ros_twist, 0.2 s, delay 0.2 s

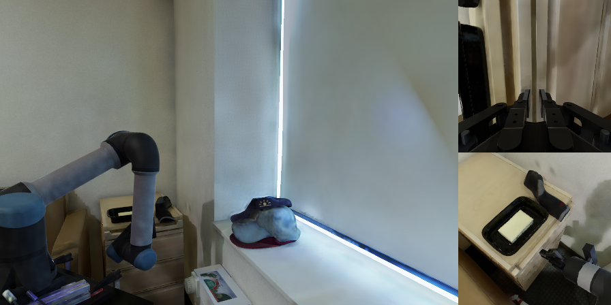R 583 197 -49, 52 69 -50, -30 -39 -87, 13. Camera -392 -802 524, 89 44 -12, 45 -90 1

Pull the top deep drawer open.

twist: {linear: {x: -0.034, y: 0.039, z: -0.027}, angular: {x: 0.78, y: -0.59, z: 0.00}}
gripper: {position: 0.051}
